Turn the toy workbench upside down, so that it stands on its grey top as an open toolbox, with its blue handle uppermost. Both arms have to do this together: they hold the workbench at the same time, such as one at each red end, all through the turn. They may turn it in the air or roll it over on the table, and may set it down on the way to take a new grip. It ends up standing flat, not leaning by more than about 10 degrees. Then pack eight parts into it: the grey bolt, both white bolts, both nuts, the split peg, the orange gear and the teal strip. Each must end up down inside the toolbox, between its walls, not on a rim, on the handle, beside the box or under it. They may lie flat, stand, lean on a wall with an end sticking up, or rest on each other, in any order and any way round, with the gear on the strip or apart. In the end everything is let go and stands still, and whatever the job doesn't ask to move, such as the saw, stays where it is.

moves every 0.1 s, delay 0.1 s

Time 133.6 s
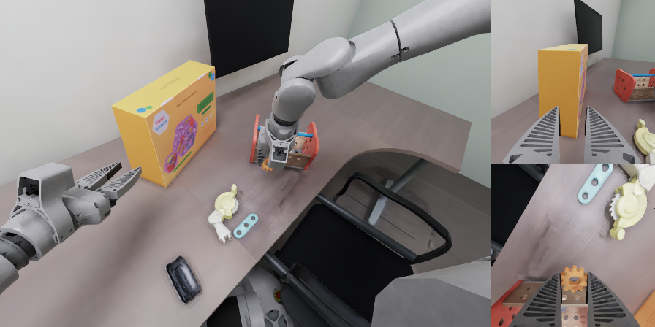C547 R534621372503596527401500510046e598499318 L435599336519535592598500480046e404551174 E488548

R513492558496501501500e488514512
R509502551496500501500
R505509547497498500500
R503521535500496500500
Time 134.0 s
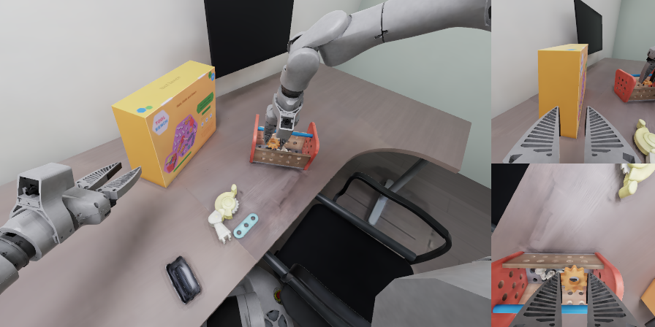C547 R539620395502597523400500510046e594503321 L435599336519535592598500480046e404551174 E488548

R502530525503495500500
R502533513501498500500
R502533507499502499500
R501528505
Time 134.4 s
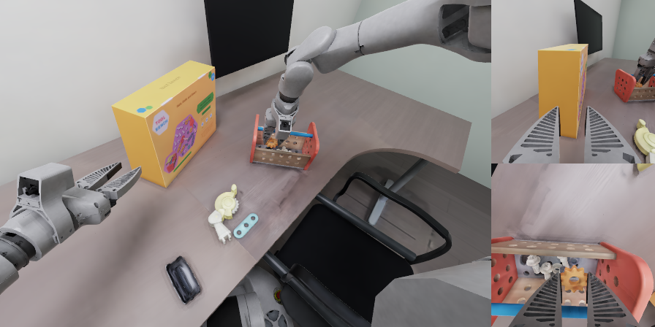C547 R540630402502597525400500506046e590510325 L435599336519535592598500480046e404551174 E488548

R498523504500502500500e496520504
R497511503500502501514e499514501
R501505500500502500514
R500500502500501500509
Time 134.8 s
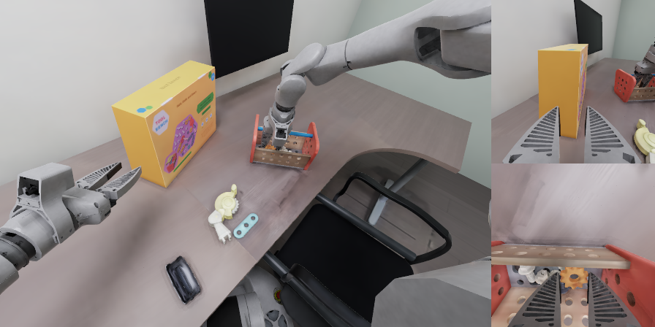C547 R541638403503597525400501509057e587516327 L435599336519535592598500480046e404551174 E488548

R498499501
R497499501
R496499500
R498499500
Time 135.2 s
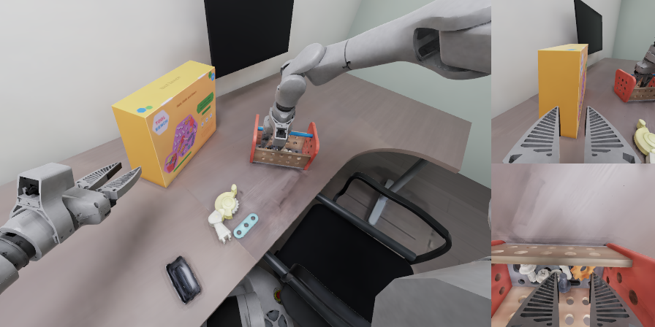C547 R540638403503597525400501509058e587516327 L435599336519535592598500480046e404551174 E488548

hold
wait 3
R499492498501499500500
R499484497501498500500
R500471495501498500500
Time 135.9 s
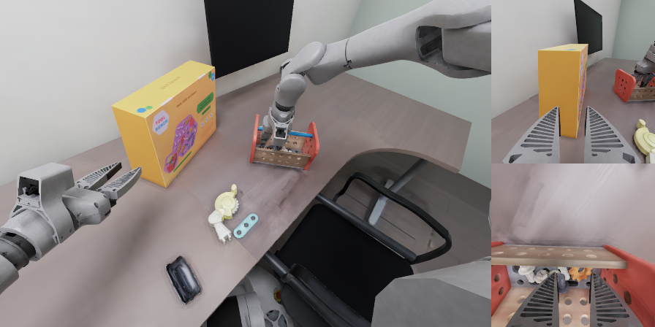C547 R539635402502597525400500508058e589514326 L435599336519535592598500480046e404551174 E488548

R500463490500498500500
R498463476499501500500
R497466465498504500500
R495481453499505501500
